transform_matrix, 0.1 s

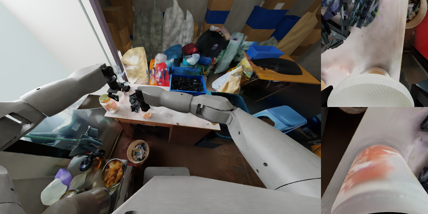R 568 191 79, 0 0 -100, 91 42 0, 14. L 622 378 203, 0 0 -100, -99 15 0, 88. Camera 158 58 715, 57 1 -82, 0 -100 -1
right matrix: -0.422 0.907 0.001 0.568 0.907 0.422 0.003 0.191 0.002 0.002 -1.000 0.079; gripper: 0.014
left matrix: -0.152 -0.988 -0.003 0.622 -0.988 0.152 -0.001 0.378 0.001 0.003 -1.000 0.203; gripper: 0.088

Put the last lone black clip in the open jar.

right matrix: -0.429 0.903 0.002 0.569 0.903 0.429 0.004 0.193 0.003 0.003 -1.000 0.079; gripper: 0.029
left gripper: 0.072
